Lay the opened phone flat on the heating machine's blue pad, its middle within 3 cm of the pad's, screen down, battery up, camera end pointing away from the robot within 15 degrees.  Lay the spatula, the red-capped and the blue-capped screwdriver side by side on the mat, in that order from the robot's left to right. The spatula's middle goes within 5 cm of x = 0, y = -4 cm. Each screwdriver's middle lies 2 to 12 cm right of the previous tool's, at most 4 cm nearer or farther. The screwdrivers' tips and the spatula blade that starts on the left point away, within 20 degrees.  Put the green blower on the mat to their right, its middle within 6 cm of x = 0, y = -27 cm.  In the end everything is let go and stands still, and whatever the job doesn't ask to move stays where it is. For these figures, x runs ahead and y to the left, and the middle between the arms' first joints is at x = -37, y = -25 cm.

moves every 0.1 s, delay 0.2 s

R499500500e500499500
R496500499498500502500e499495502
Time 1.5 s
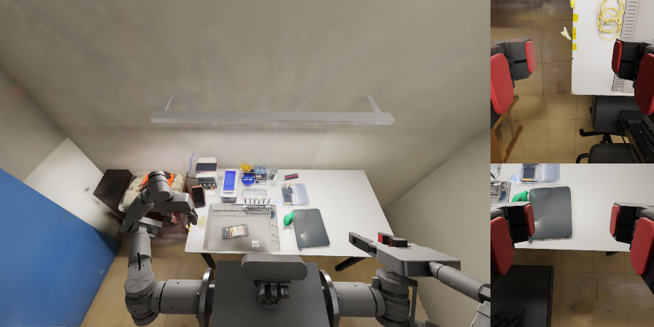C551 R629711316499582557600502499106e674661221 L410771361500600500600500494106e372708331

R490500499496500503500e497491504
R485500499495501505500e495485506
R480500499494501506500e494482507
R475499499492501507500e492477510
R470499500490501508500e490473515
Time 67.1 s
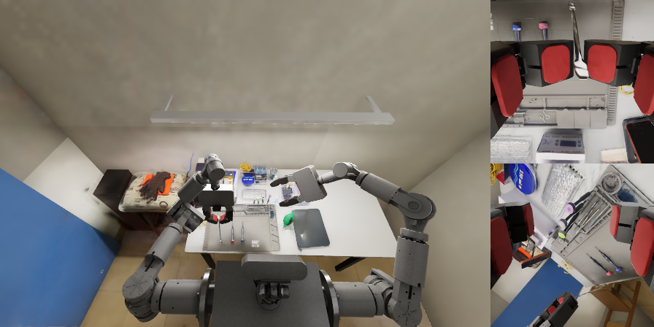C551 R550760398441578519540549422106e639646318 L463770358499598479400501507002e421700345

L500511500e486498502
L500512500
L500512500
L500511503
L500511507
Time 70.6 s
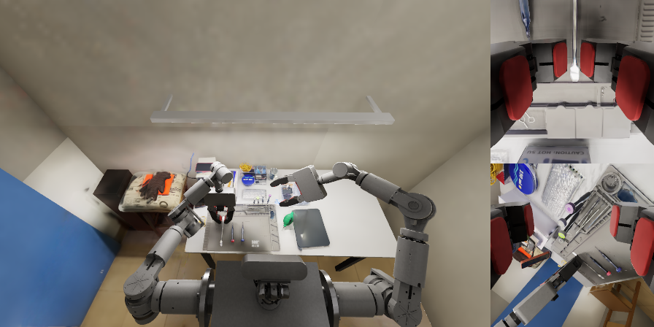C551 R550760398441578519540549422106e639646318 L463799373499598480400501507014e422707344

L500492500500500500511
L500487500500500500520
L501474500500500500540
L500464500500500500540
L500454501500500500539
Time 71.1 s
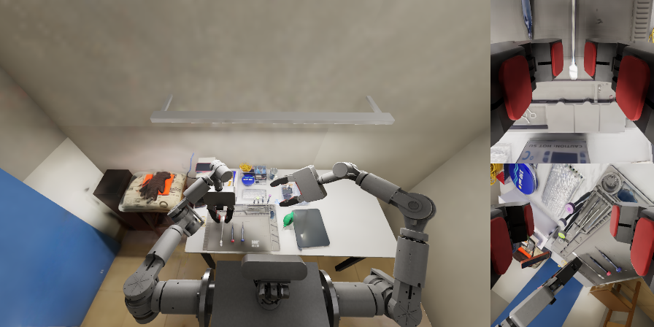C551 R550760398441578519540549422106e639646318 L462792373499598480400500507068e423702344

L501448500500500500527
L501468500500500500509
L500490500
hold
hold
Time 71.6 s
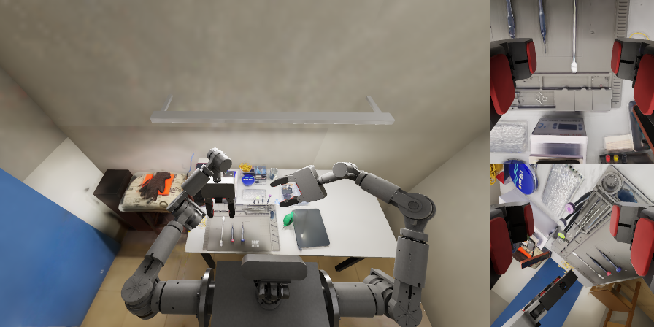C551 R550760398441578519540549422106e639646318 L463775373499598480400500506106e425691345

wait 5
R498505494499498498500e495500502
R496518476497493491500e483498505
R498534456496487482500e467497507
R506543445496482474500e454496507
R519544447498481468500e444498506
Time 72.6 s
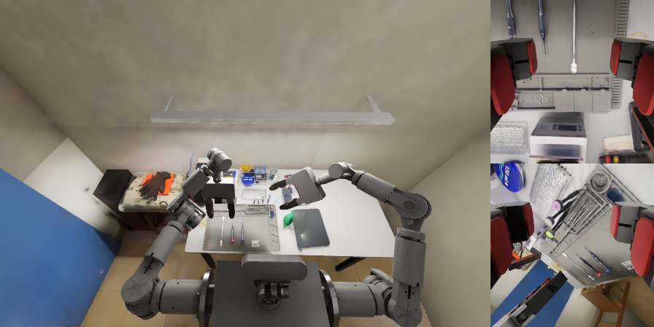C551 R548767389450586511553540425106e631645319 L463775373499598480400500507106e425691345

R530536460501482466500e440500502
R536524477505484467500e442502499
R533511493508487470500e448504496
R523502502508490477500e458505495
R513498504506494486500e474504496
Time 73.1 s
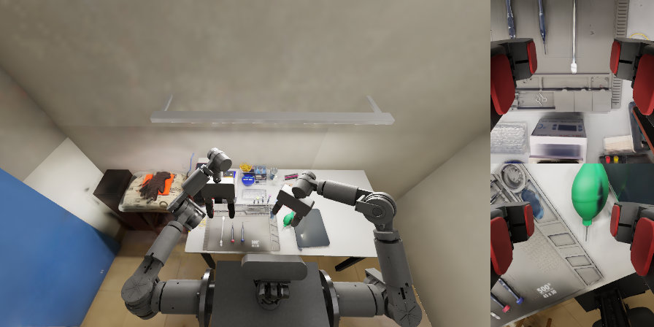C551 R562784370504600505584500445106e607645321 L463775373499598480400500507106e425691345

R505499503503497495500e490501498
R501499501
hold
hold
hold
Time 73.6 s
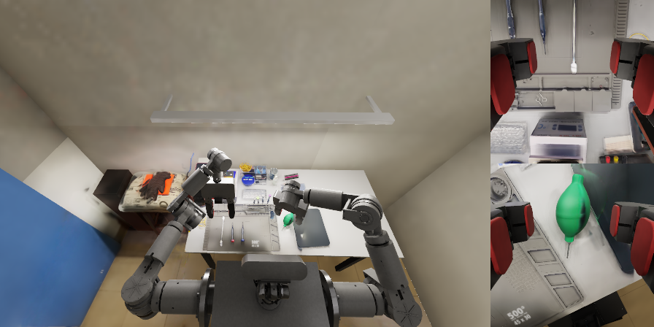C551 R566783371516598511586492450106e598647321 L463775373499598480400500507106e425691345

hold
R503514504500502500500e500510507
R510540509500506500500e502526519
R512546508500506500500e502530520
R507525503e501516510
R501506501
hold
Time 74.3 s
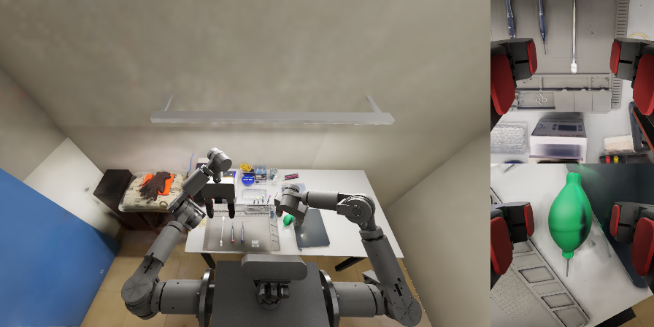C551 R569797373516598510583492445106e599653326 L463775373499598480400501507106e425691345

hold
hold
hold
R500500500500500500460
R500500500499500500460
R500500500500500500460
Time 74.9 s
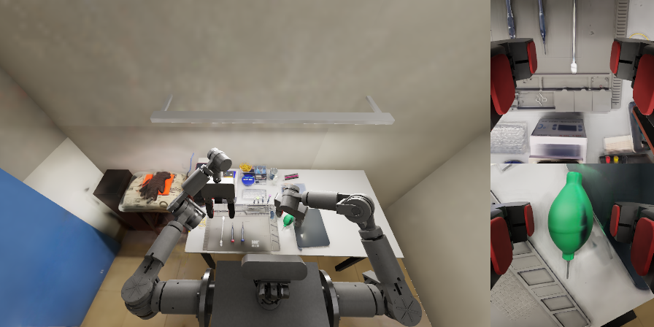C551 R569797373516598510583492445059e599654326 L463775373499598480400501507106e425691345

R500500500500500500460
R500500500500500500467
R499500500500500500487
R500500500500500500494
R500500500500500500494
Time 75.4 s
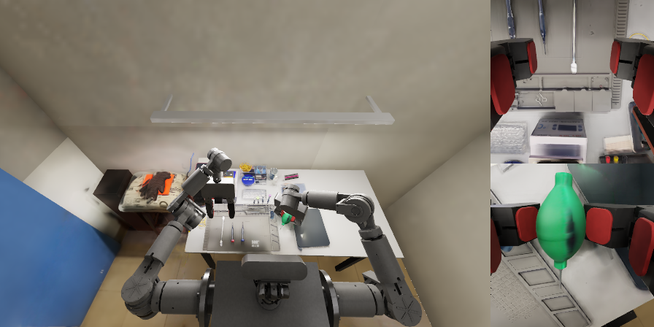C551 R569797374516598510583492445015e599654326 L463775373499598480400501507106e425691345

R500500500500500500494
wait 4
R500498500
R500496500
R499490500
R498485500e508503503
R495477500e508502502
R493470501
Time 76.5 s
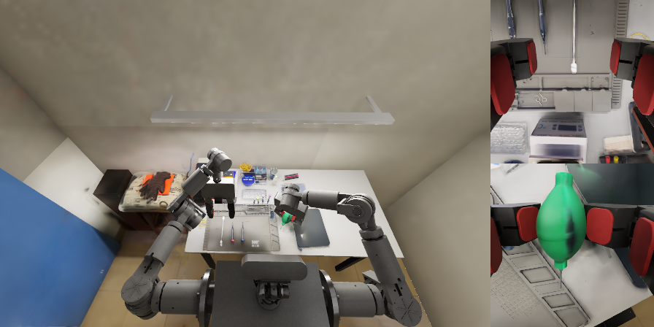C551 R568793374516598510583492445015e599653325 L463775373499598480400501507106e425691345

R495481500
R498494501
hold
hold
hold
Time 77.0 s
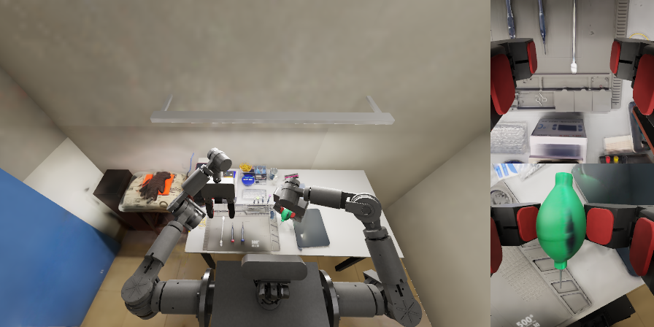C551 R566785375516598510583493444015e601653325 L463775373499598480400501507106e425691345

hold
R496504498500498499495e498504502
R485512492499491499495e495512506
R469521486499483500495e494521509
R453526481499478502495e493528512
R440525479500475504496e491533512
R433519478501475506496e491534510
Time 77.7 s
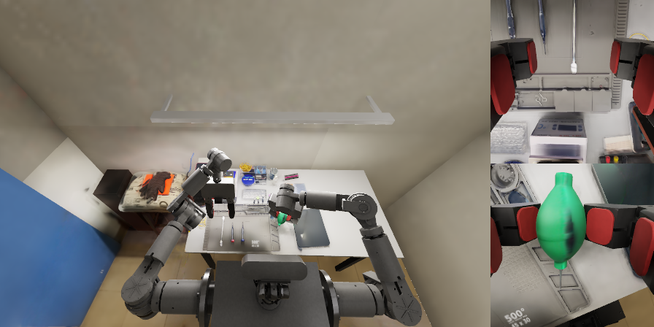C551 R555792370513598512593492463014e598660328 L463775373499598480400501507106e425691345

R433511479502478508496e492532508
R444505484502484508496e494525505
R464501490502490505496e495516503
R486500496501496502496e497507501
R498500499
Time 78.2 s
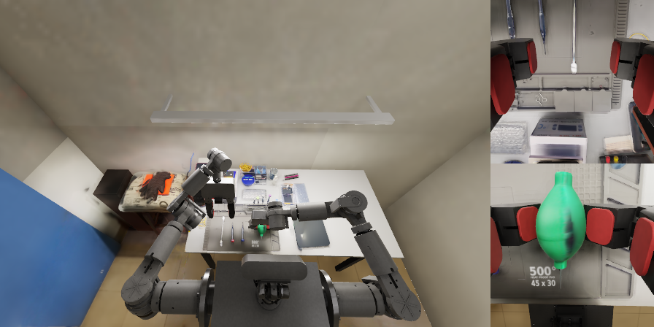C551 R525798361496598517600504496014e595673332 L463775373499598480400501507106e425691345

hold
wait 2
R500499501500500500521
R500498501500500500521
R499497500500500500540
R500497500500500500521
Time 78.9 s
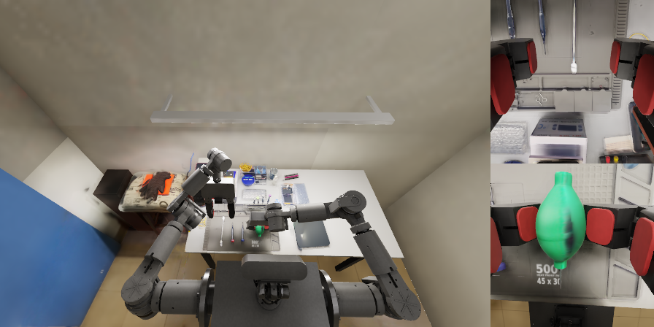C551 R524797361496598517600504497039e595675333 L463775373499598480400501507106e425691345

R500497500500500500540e501509502
R500497500500500500524e501510503
R501497500500500500540
R500495500500500500531
R500477500500500500509
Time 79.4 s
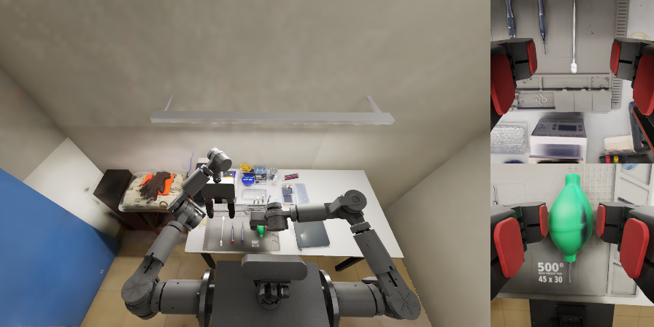C551 R524796361496598517600504497098e595675333 L463775373499598480400501507106e425691345

R500460500
R505450501e505480496
R511448500e509479496
R508469501
R502491500
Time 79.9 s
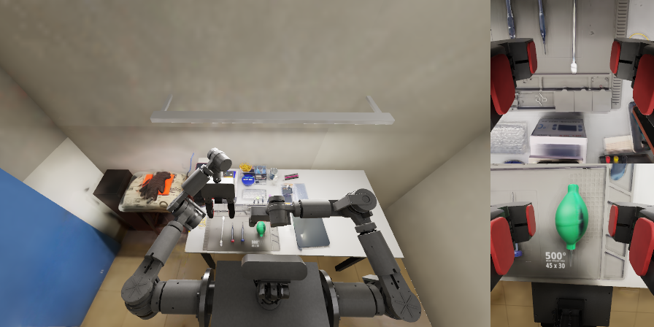C551 R526777361496598517600504497106e597669332 L463775373499598480400501507106e425691345

hold
hold
hold
hold
hold
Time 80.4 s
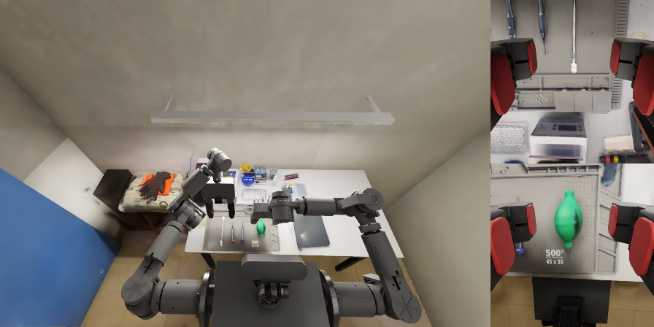C551 R527774361496598518600505497106e599666331 L463775373499598480400501507106e425691345

hold
hold
hold
hold
hold
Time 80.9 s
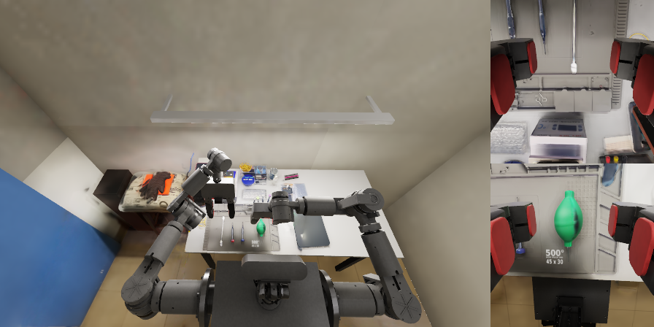C551 R527774361496598518600505497106e599666331 L463775373499598480400501507106e425691345

hold
hold
hold
hold
hold
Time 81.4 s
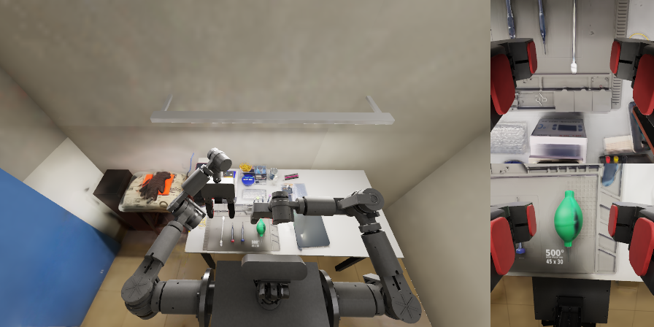C551 R527774361496598518600505497106e599666331 L463775373499598480400501507106e425691345

done
